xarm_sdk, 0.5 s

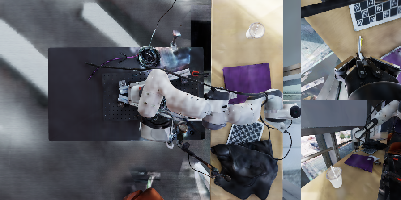R 756 -84 19, 0 0 -100, -85 53 -1, 8. Camera -12 -57 2005, 0 1 -100, 100 2 0
arm.set_servo_cartesian([756.2, -84.0, 19.0, -179.6, -0.1, -122.3])
arm.set_gripper_position(79)

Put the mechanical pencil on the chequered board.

arm.set_servo_cartesian([712.7, -133.4, 71.3, -179.7, -0.2, -124.1])
arm.set_gripper_position(0)
